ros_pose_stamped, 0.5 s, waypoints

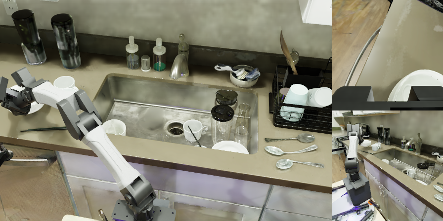R 298 588 72, 0 81 -58, 92 22 31, 13. Camera -551 -181 993, 72 14 -68, 19 -98 0
pose: {position: {x: 0.2984, y: 0.5882, z: 0.0725}, orientation: {x: -0.494, y: -0.739, z: -0.382, w: 0.253}}
gripper: {position: 0.0131}

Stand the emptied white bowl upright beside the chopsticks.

pose: {position: {x: 0.3014, y: 0.5822, z: 0.0441}, orientation: {x: -0.512, y: -0.736, z: -0.369, w: 0.246}}
gripper: {position: 0.0000}
